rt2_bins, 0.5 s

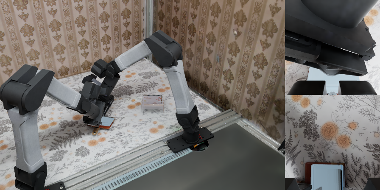R 297 -41 28, 9 51 -86, 70 -64 -30, 38. L 251 1 14, 51 -45 -73, -67 -74 0, 0. Camera -630 252 762, 74 -39 -55, -47 -88 0

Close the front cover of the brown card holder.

0 139 119 142 124 123 127 83 128 128 128 128 128 128 255
